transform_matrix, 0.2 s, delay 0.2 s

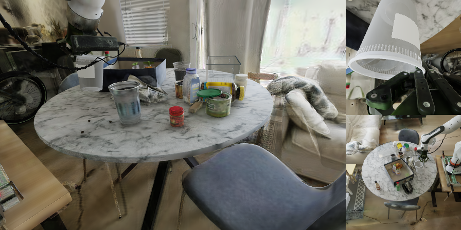R 406 69 191, 0 73 -69, -99 10 10, 6. Camera 95 -647 268, 70 56 -45, 61 -79 -5
matrix: -0.141 -0.990 0.003 0.406 -0.680 0.099 0.727 0.069 -0.720 0.100 -0.687 0.191; gripper: 0.006

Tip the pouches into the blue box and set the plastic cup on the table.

matrix: 0.046 -0.997 0.069 0.371 -0.723 0.014 0.691 0.069 -0.690 -0.081 -0.719 0.155; gripper: 0.000
